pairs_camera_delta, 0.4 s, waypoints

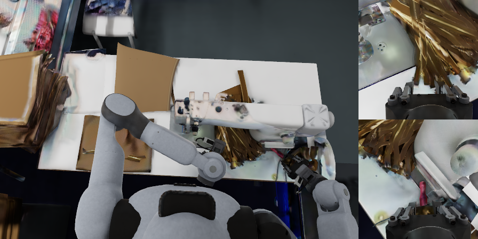R 459 168 1134, -12 -28 95, 63 -76 -15, 34. L 143 164 1137, 14 4 99, 91 40 -14, 44. Camera 1176, 0 -31 -95

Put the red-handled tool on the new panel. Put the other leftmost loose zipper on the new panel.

R: position x=-3 y=-7 z=+31 rotation rx=-0.2 ry=+0.1 rz=-0.1 grip=-5 | L: position x=+1 y=-3 z=+35 rotation rx=+0.0 ry=-0.6 rz=+0.2 grip=-3
